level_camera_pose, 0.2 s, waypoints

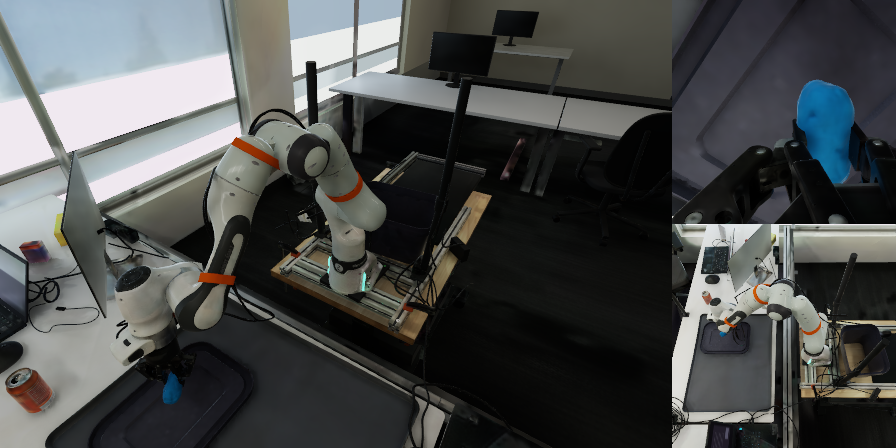R -407 843 502, 0 100 -5, 99 1 12, 33. Camera 951, 0 58 82, 100 0 0
R398711376500600495599501512033

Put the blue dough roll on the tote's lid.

R393710368500600500600500510000
